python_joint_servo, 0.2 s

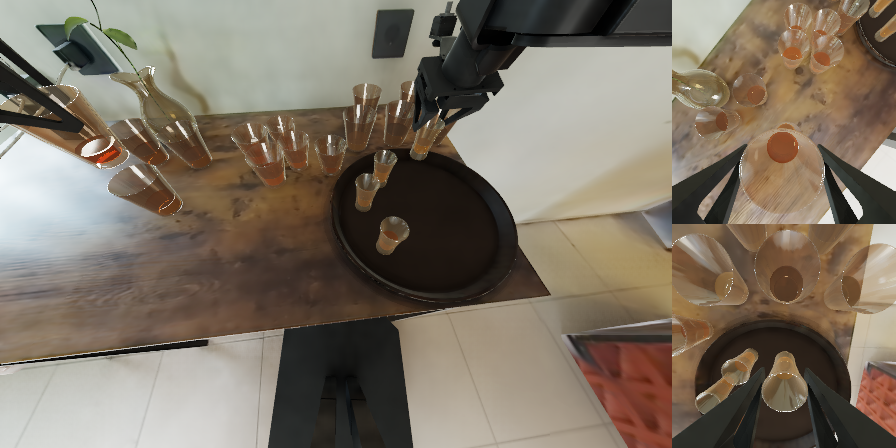R joints -102 35 97 -114 -109 -68 64, 553 -136 123, 25 4 -97, 17 -99 0, 44. L joints 95 -87 -77 109 102 -21 -83, 454 379 197, 31 -28 -91, -70 -72 -1, 79. Torso joints 12. Base. Camera 216 26 327, 50 1 -86, 2 -100 0
right.servo_j([-1.776, 0.607, 1.691, -1.995, -1.898, -1.194, 1.122])
right.gripper.move(0.044)
left.servo_j([1.666, -1.514, -1.347, 1.894, 1.781, -0.359, -1.452])
left.gripper.move(0.079)
torso.move(0.012)
base.move(0.000, 0.000, 0.000)

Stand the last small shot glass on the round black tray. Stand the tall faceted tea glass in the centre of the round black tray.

right.servo_j([-1.713, 0.625, 1.704, -2.024, -1.881, -1.192, 1.071])
right.gripper.move(0.000)
left.servo_j([1.679, -1.472, -1.337, 2.037, 1.794, -0.230, -1.428])
left.gripper.move(0.039)
